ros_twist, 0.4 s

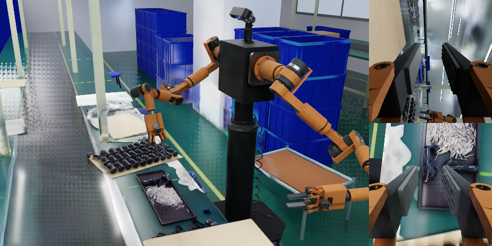R 478 43 145, -7 45 -89, 100 8 -4, 29. L 217 749 221, 98 -18 0, 1 0 100, 26. Camera 940 1679 915, -32 -88 -34, -94 34 0

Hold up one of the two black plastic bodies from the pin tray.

right_twist: {linear: {x: -0.037, y: 0.135, z: -0.170}, angular: {x: -0.29, y: -0.12, z: 0.15}}
right_gripper: {position: 0.031}
left_twist: {linear: {x: 0.000, y: 0.000, z: 0.000}, angular: {x: 0.00, y: 0.00, z: 0.00}}
left_gripper: {position: 0.028}
